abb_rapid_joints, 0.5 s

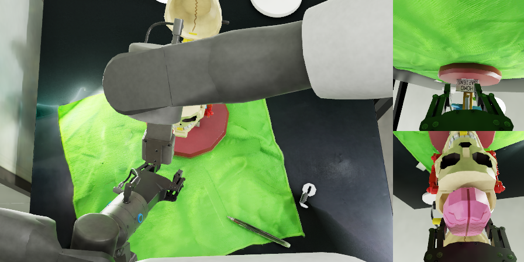R joints 120 -2 -122 -99 3 21 63, 432 26 242, 52 -11 -85, 20 98 0, 60. L joints -67 49 126 -130 92 8 -56, 291 68 68, 57 -35 -74, 43 90 -10, 37. Camera 105 19 891, 30 -1 -95, -3 -100 0
T_ROB_R: MoveAbsJ [119.7,-1.7,-121.7,-98.9,2.8,20.7,63.1], vmax, fine, tool0;
T_ROB_R: g_MoveTo 59.7;
T_ROB_L: MoveAbsJ [-67.3,48.8,126.0,-129.8,92.3,8.1,-55.9], vmax, fine, tool0;
T_ROB_L: g_MoveTo 37.5;

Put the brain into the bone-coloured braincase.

T_ROB_R: MoveAbsJ [118.8,-1.9,-122.1,-98.7,2.4,21.3,62.7], vmax, fine, tool0;
T_ROB_R: g_MoveTo 18.5;
T_ROB_L: g_MoveTo 36.1;
